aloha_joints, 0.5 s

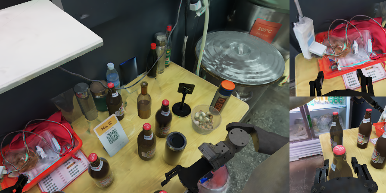R joints -33 35 -17 -123 11 -3 42, 206 20 214, 24 96 -18, 97 -24 0, 50. L joints -13 36 0 -95 -26 51 -20, 565 341 209, 78 -21 -59, -25 -97 1, 72. Camera 168 163 798, 45 -46 -77, -72 -70 0
[-0.226, 0.624, 0.002, -1.652, -0.452, 0.898, -0.345, 1.00, -0.573, 0.614, -0.297, -2.142, 0.185, -0.045, 0.732, 0.69]

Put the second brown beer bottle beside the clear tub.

[-0.226, 0.624, 0.002, -1.652, -0.452, 0.898, -0.345, 1.00, -0.489, 0.539, -0.390, -2.109, 0.123, 0.004, 0.709, 0.14]
